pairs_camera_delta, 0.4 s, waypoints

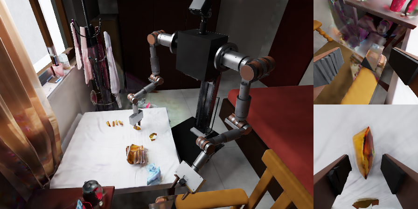R -185 202 1611, 1 83 56, 58 -46 67, 47. L 115 462 905, -59 81 1, -61 -45 66, 72. Base. Camera 1111, 0 -83 -56

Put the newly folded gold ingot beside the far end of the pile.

R: position x=+1 y=+10 z=+6 rotation rx=-0.1 ry=+0.0 rz=+0.1 grip=-1 | L: rotation rx=+0.0 ry=+0.0 rz=+0.1 | base forward=+0 left=+0 turn_left=+0.0
